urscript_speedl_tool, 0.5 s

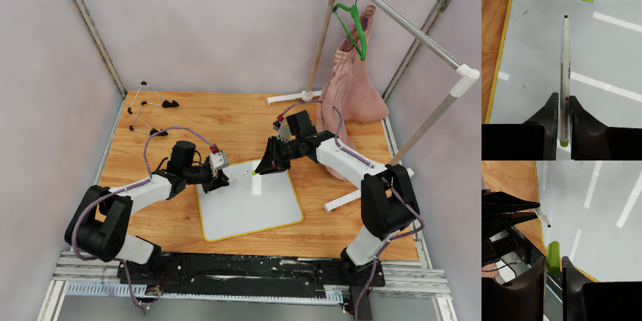R 57 813 472, -74 66 15, 68 72 14, 10. L -59 865 458, 85 46 26, 30 -1 -95, 9. Camera 963, -1 85 53, 100 1 0

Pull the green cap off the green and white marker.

speedl(in_tool([-0.042, 0.093, 0.036, -0.67, 0.00, -0.25]), a=5) # right
rq_move(255) # right
speedl(in_tool([-0.056, -0.028, 0.032, -0.01, -0.54, 0.05]), a=5) # left
rq_move(255) # left
